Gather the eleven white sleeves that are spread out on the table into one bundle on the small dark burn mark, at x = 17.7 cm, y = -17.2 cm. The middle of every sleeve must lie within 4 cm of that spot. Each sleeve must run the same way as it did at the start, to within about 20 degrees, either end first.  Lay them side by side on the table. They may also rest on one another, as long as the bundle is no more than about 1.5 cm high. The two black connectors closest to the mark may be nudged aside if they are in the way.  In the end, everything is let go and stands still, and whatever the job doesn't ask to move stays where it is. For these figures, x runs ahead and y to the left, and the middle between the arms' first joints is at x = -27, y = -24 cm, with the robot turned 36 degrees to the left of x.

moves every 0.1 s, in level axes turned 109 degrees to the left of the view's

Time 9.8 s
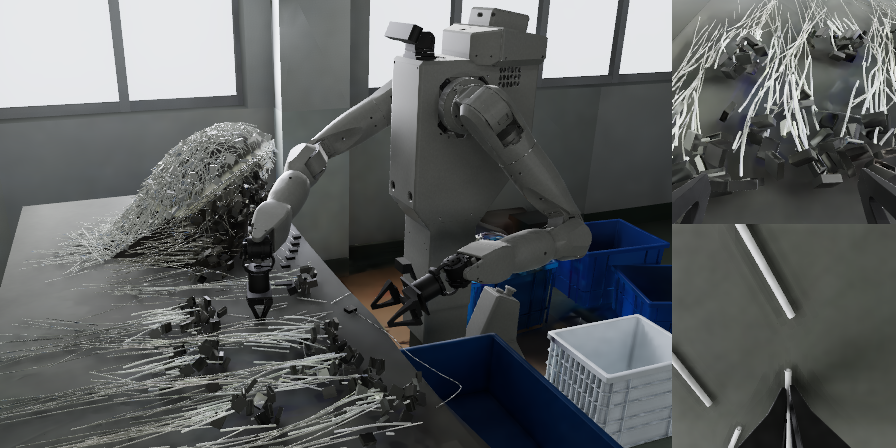C566 R482682363500600500402500519002e566600300 L403646310498538593600502501089e437632156

R499502499
R498496498
R498490498
R499480499
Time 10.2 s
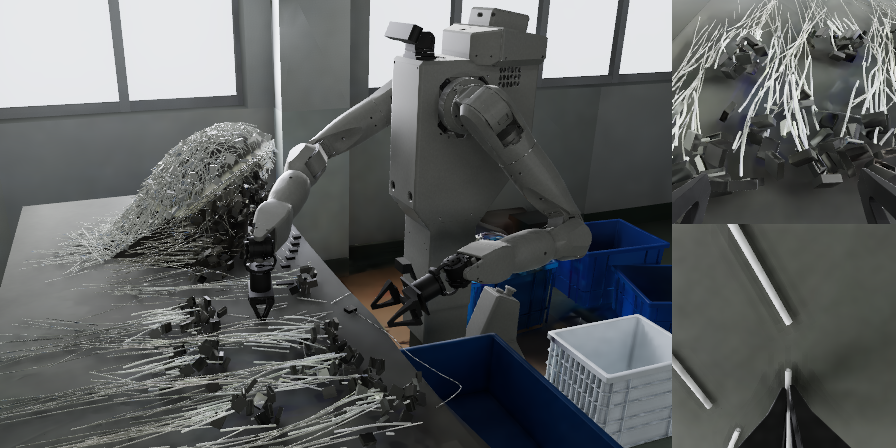C566 R482681362500600500402500519002e566599300 L403646310498538593600502501089e437632156

R500473501
R500479504
R500488506
R500497502
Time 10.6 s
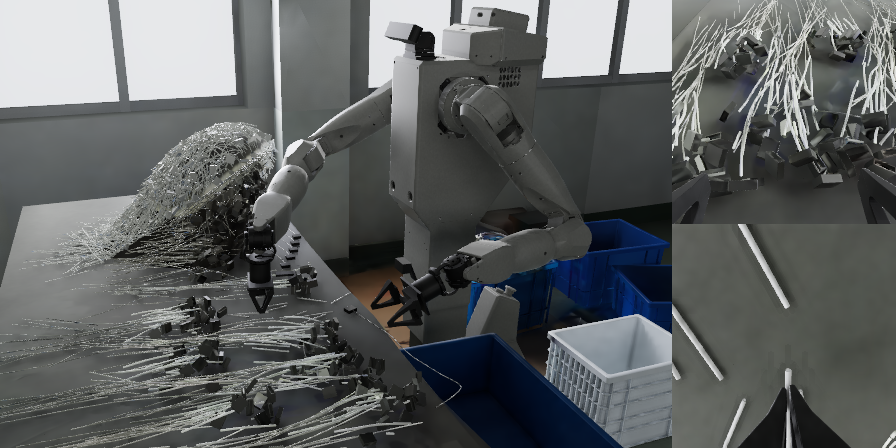C566 R482674363500600501402500518002e569597301 L403646310498538593600502501089e437632156

hold
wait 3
R503488498
R506477496
R523469485500501500499
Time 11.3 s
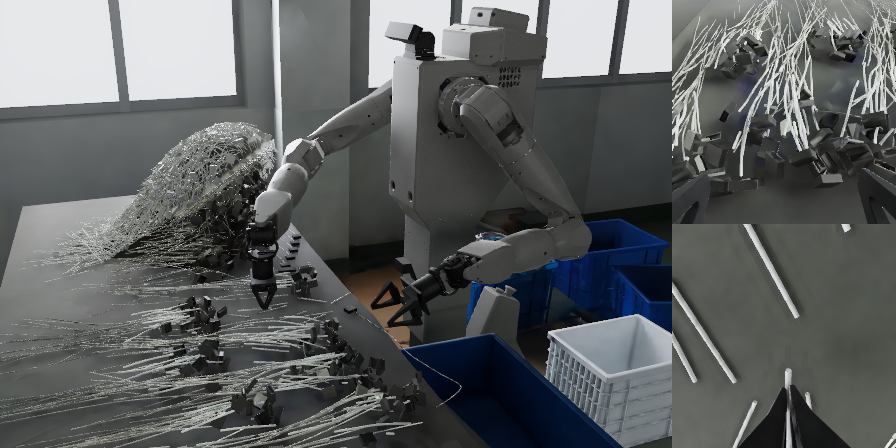C566 R483671359501600499402501519002e573597301 L403646310498538593600502501089e437632156

R539463477501503500499
R555471468501504500499
R565481463500504499499e578494486
R569488457500505499499e580494480
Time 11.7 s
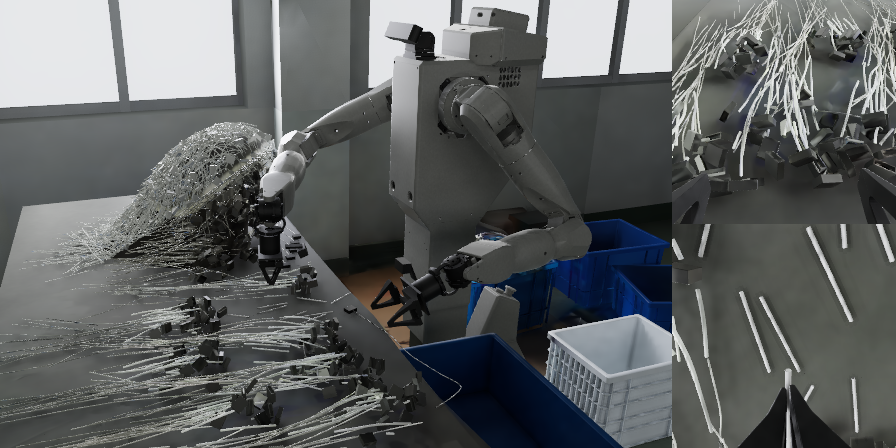C566 R498660350500600501403500523002e593595299 L403646310498538593600502501089e437632156

R572492452500505500499e582493474
R573495448500505500499e583492468
R578498444500505500499e584491462
R581499441499505500499e585489456
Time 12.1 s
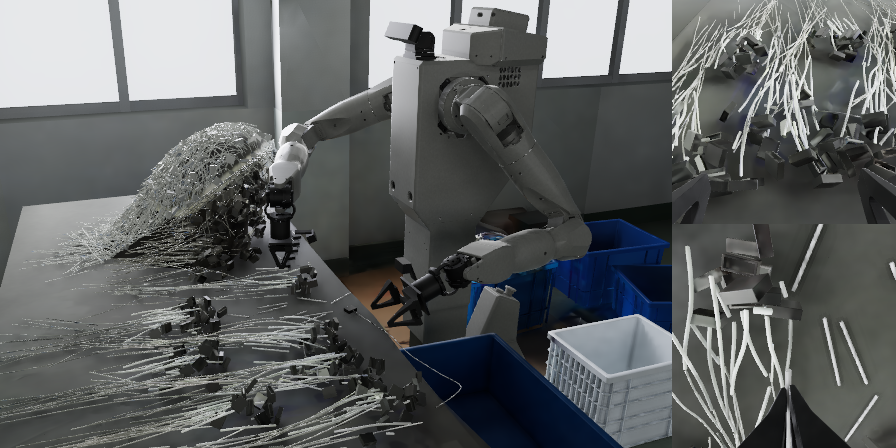C566 R516658338500600501404500527002e614593292 L403646310498538593600502501089e437632156

R584499439499506499499e585487449
R587500437500506499499e585484443
R589501435500506500499e585481436
R591506434500506499499e584480428
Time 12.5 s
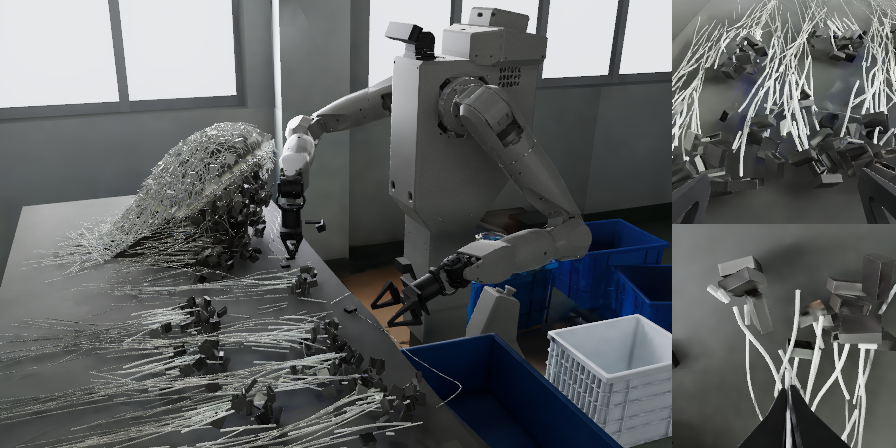C566 R535659324500600500405500531002e633590280 L403646310498538593600502501089e437632156

R594509431500507499499e582477421
R591519433500507499499e575479419
R587529434500506499499e567480419
R572539444499505499499e551488431
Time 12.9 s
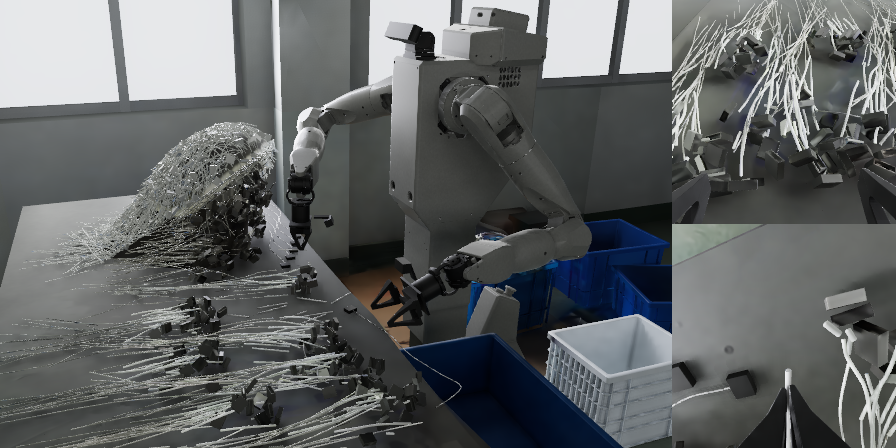C566 R554663311500600501407499536002e649587264 L403646310498538593600502501089e437632156

R557546455499504499499e535496445
R538542469499503499499e519502464
R516530483
R499513499
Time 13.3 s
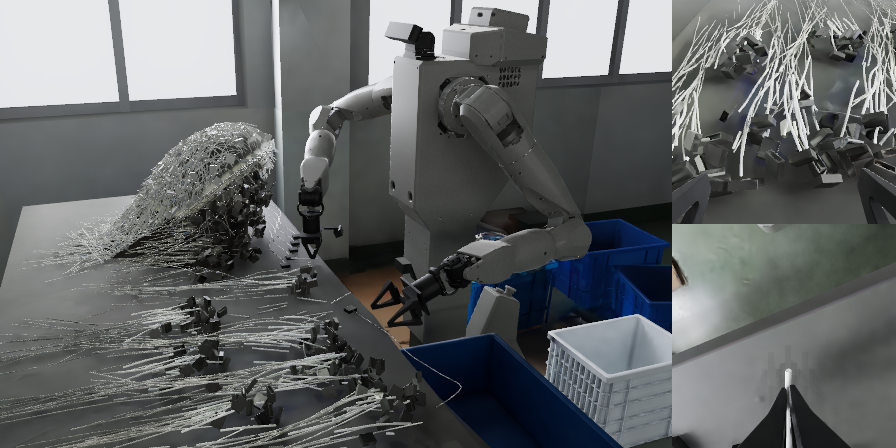C566 R568678299502600498408502540002e657587251 L403646310498538593600502501089e437632156

R494504507
R498504504
R499504502
R500502502500499500514
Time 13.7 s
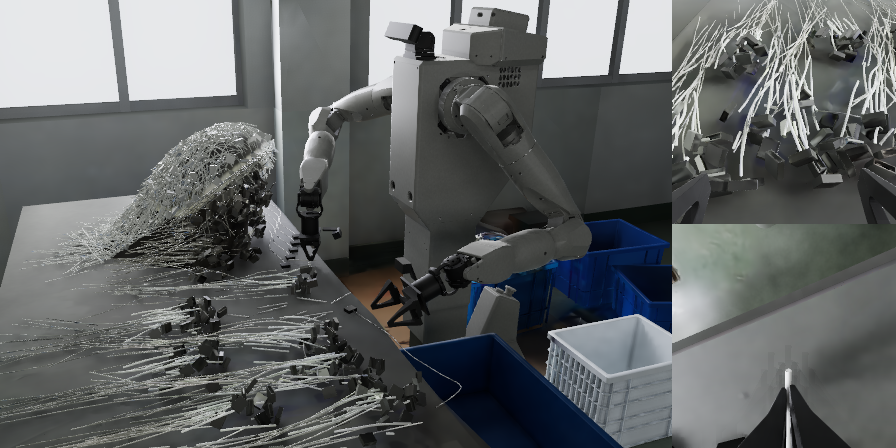C566 R567679300501600500408501539003e656587252 L403646310498538593600502501089e437632156

R499501501500499500508
R499501501500500500505
hold
hold
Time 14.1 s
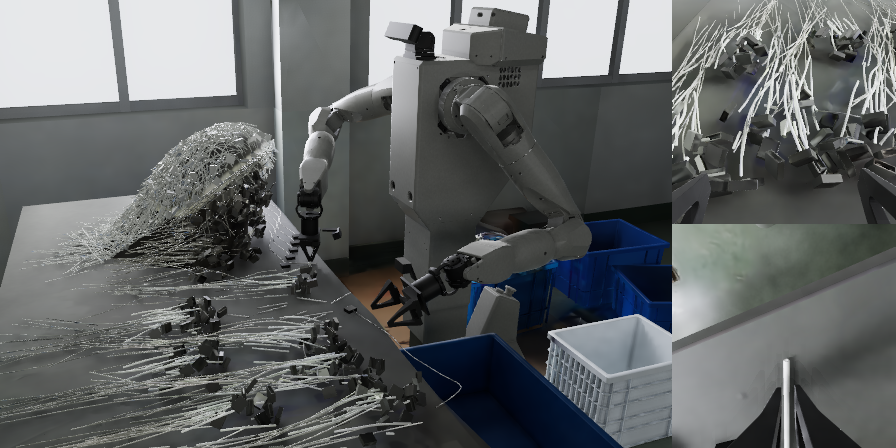C566 R566679300501600500408501539009e656587252 L403646310498538593600502501089e437632156

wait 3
R499488502
R497476503
R483462515500498500518
R471452530502496500518
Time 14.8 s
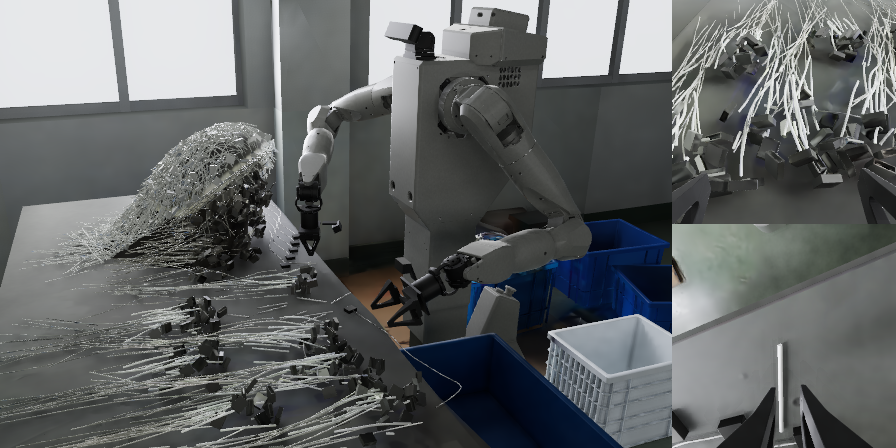C566 R564670302502600498408503538020e654587256 L403646310498538593600502501089e437632156

R457459543502494501511
R447471547502493502500
R445485548501493501500e454518547
R444490548500493501500e449517546
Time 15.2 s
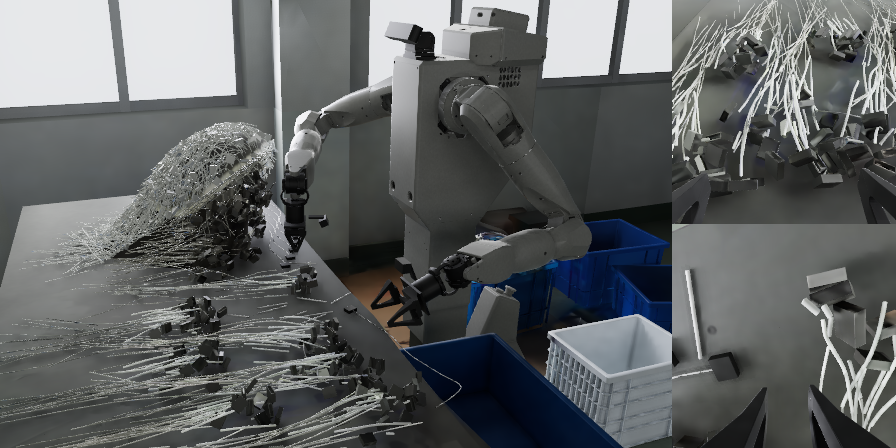C566 R546660320501600500405501531026e641590272 L403646310498538593600502501089e437632156

R442496548500493501500e445514546
R439497552500492501500e440509548
R437496555500492500500e435505548
R435496557500492500500e431501547
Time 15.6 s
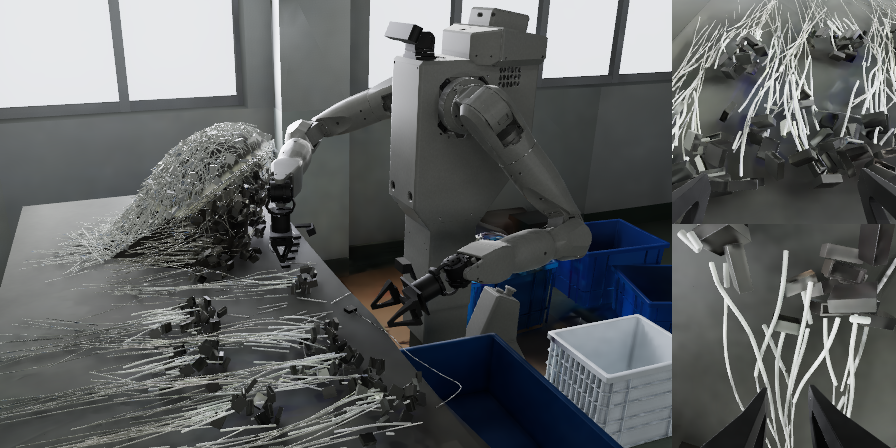C566 R529660336501600500403501523026e624593285 L403646310498538593600502501089e437632156

R432497559500491500500e426498545
R429497561501491500500e420496543
R426499562501491500500e414494540
R424501564500491501500e407492536
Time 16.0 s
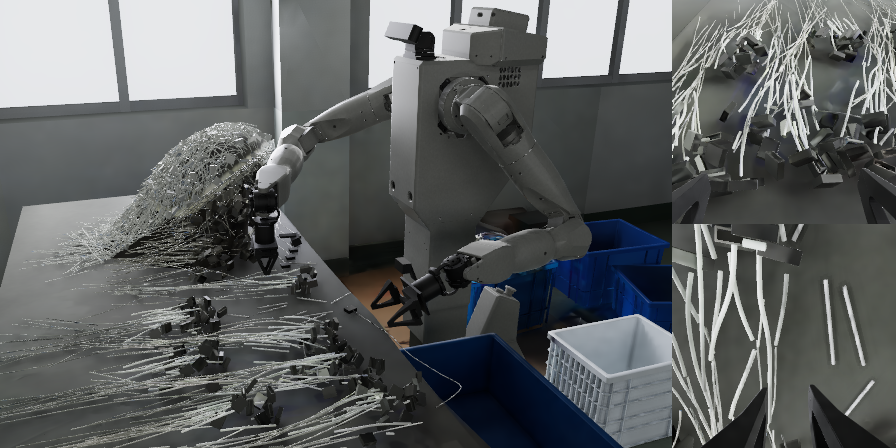C566 R512660353501600500401501515026e604593297 L403646310498538593600502501089e437632156

R421506565500490501500e398492532
R419511567500490500500e388491526
R422521565500490500500e382493518
R424531562500490500500e373493510
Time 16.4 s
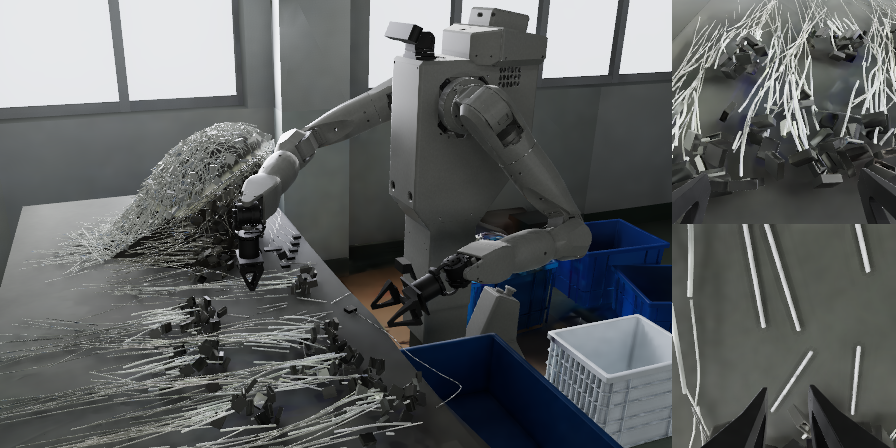C566 R496664367500600500400500509026e582592303 L403646310498538593600502501089e437632156

R436541551500492499500e382497502
R447548540500493499500e390501495
R460546529500495499500e408503491
R471542518500496499500e426504489
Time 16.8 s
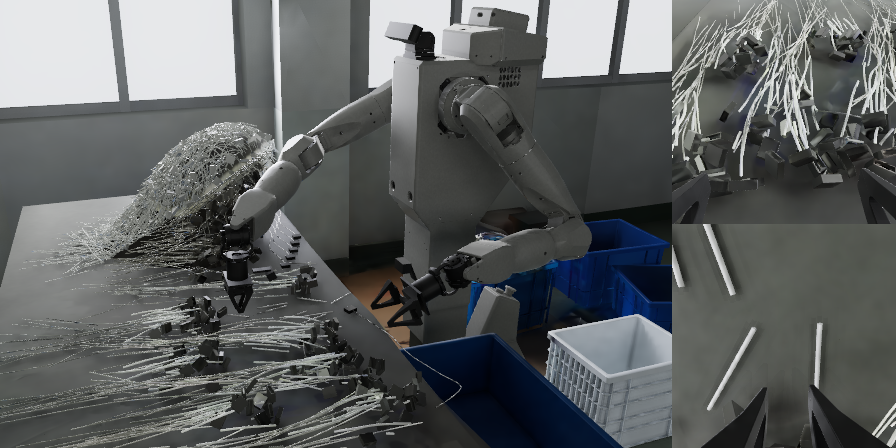C566 R485674378499600500400499504026e561593303 L403646310498538593600502501089e437632156

R480531510e446504490
R488522502e466504492
R495511498
R499504499
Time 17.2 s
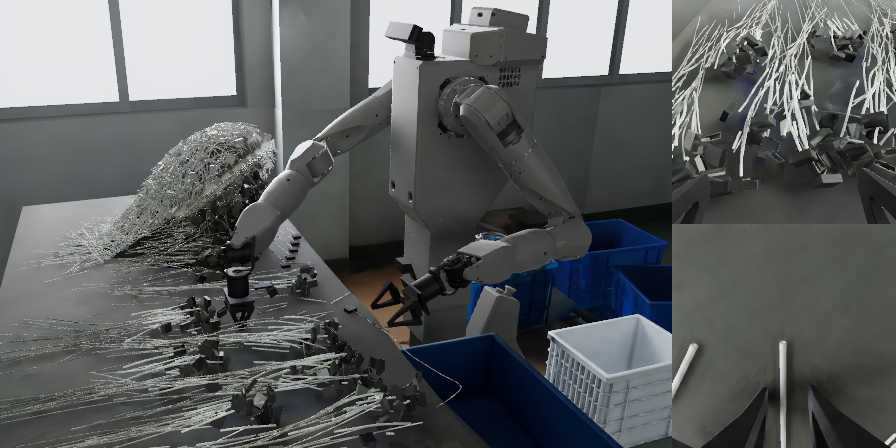C566 R479682378500600499400500501026e548594301 L403646310498538593600502501089e437632156

R504502502
R504501502
R504501502
R503501502
R503501502
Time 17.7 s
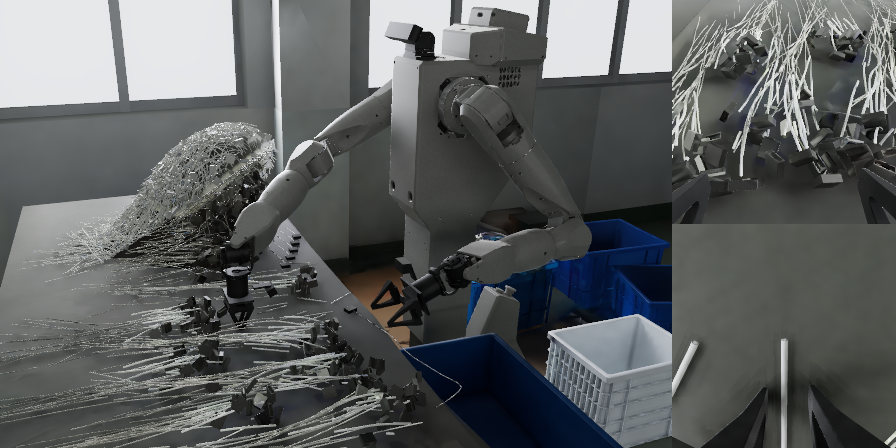C566 R480682378500600499400500501026e548594301 L403646310498538593600502501089e437632156

R503500502
hold
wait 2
R501502500500500500492
R501504500500500500492
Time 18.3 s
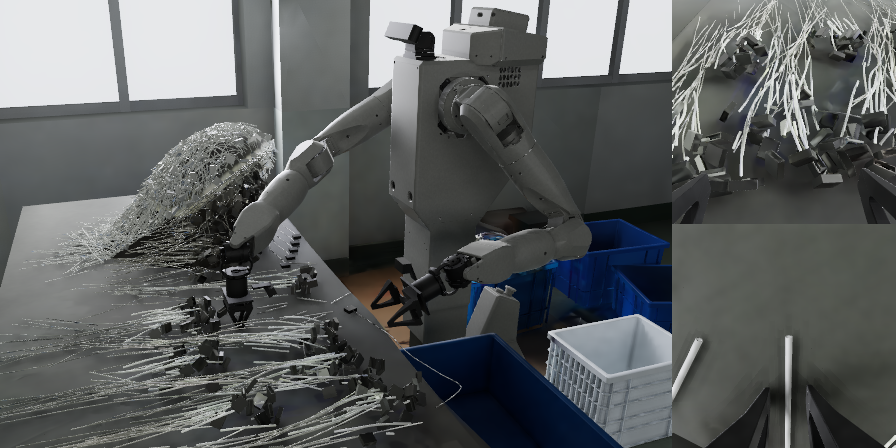C566 R481682379500600500400500501020e548594301 L403646310498538593600502501089e437632156

R500503500500500500487
R499503499500501500492
R498503498500501501487
R497503498500500501493
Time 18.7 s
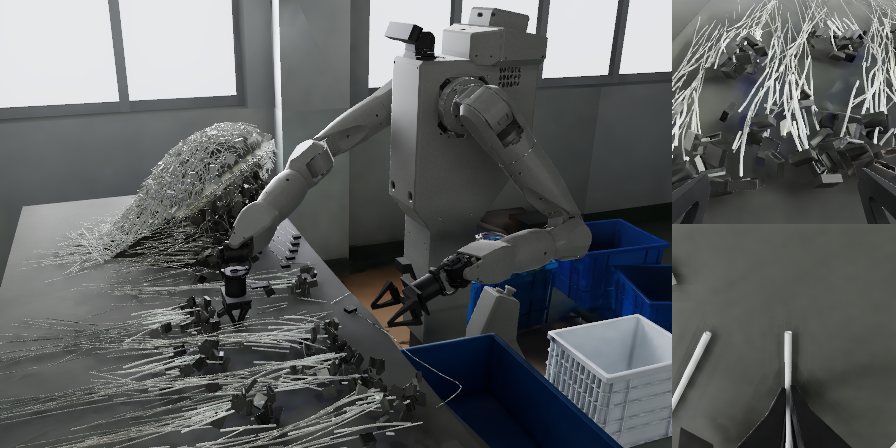C566 R482682380502600500400502501003e548593301 L403646310498538593600502501089e437632156

R496503497
R495503497
R496497497
R496491497
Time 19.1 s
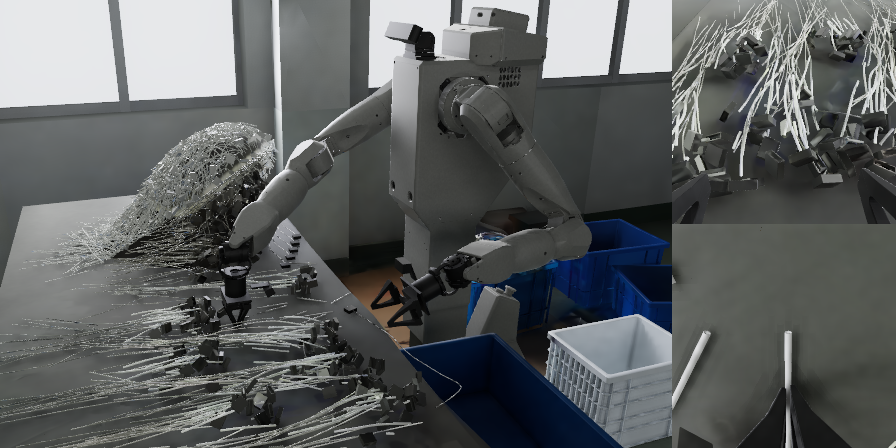C566 R482681379502600501400502501003e548593301 L403646310498538593600502501089e437632156

R497481497
R497474499
R497480501
R497488503
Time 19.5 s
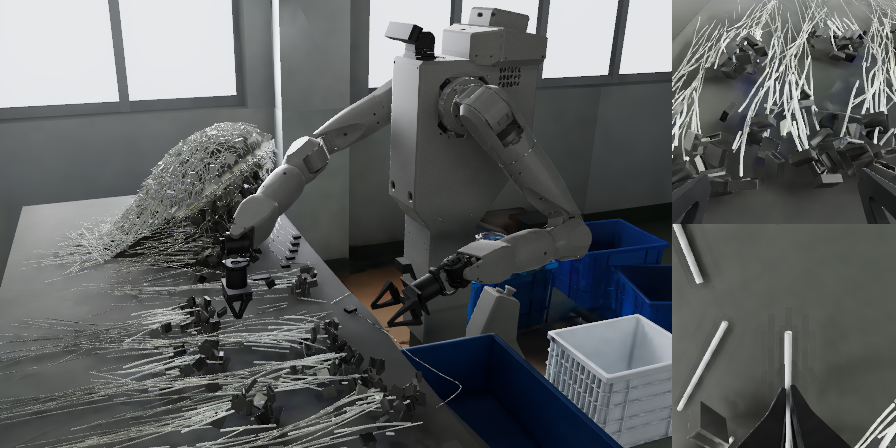C566 R482675379502600501400502501003e553592303 L403646310498538593600502501089e437632156

R497497499
R496500497
R496500497
R496499497
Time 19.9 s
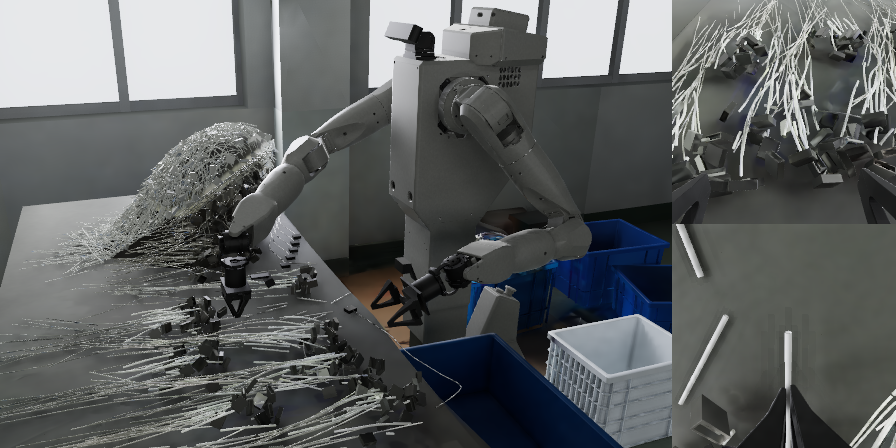C566 R482675379502600501400502501003e553591303 L403646310498538593600502501089e437632156

R497500498
R498500499
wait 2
R503488497
R506476494
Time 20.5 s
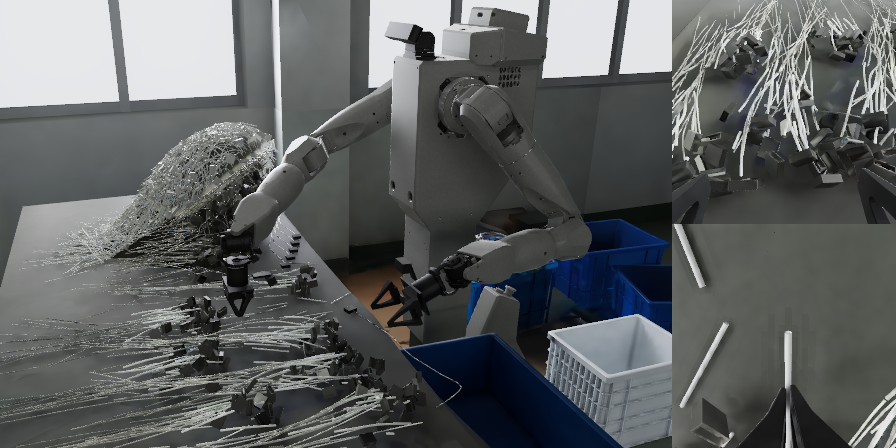C566 R481673377502600500400502500003e556591303 L403646310498538593600502501089e437632156

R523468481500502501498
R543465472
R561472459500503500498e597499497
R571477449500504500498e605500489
